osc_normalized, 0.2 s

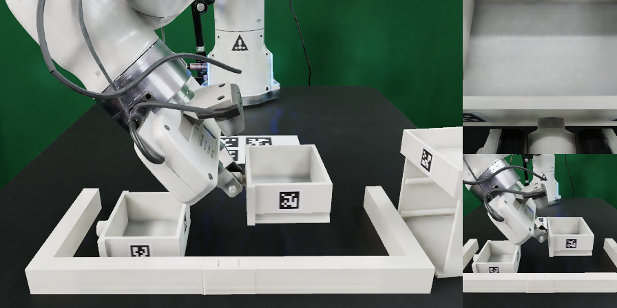R 586 -30 87, 1 65 -76, 100 -2 0, 18. Camera 1018 -33 296, -92 1 -39, 2 100 -2

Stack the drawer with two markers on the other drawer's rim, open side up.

[-0.004, -0.158, 0.020, -0.018, -0.007, 0.010, 1.00]
